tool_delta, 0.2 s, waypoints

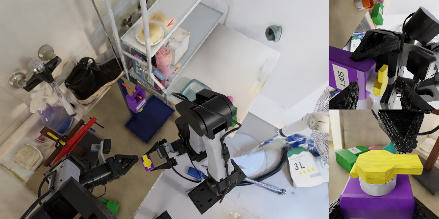R -54 790 126, -90 15 -41, -43 -15 89, 56. L -107 730 122, 80 40 45, 41 -91 7, 44. Camera 987, 0 92 39, 100 0 0

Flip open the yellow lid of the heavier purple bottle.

R496479501504501513460 L486506515495497490499
